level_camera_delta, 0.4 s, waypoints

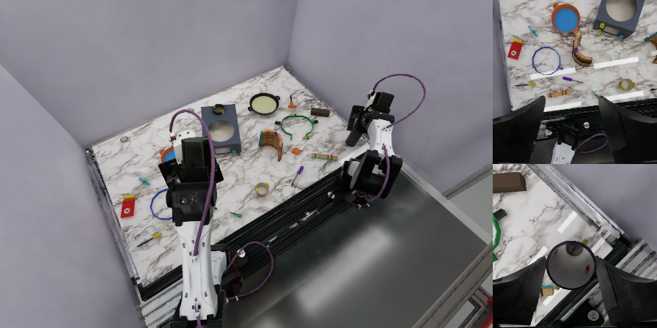R 489 827 707, 15 72 68, 98 1 -22, 77. L -147 613 342, -33 65 68, 90 0 44, 84. Camera 940, 0 85 53, 100 0 0

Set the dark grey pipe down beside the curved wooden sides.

R506509512501503499499 L500500500
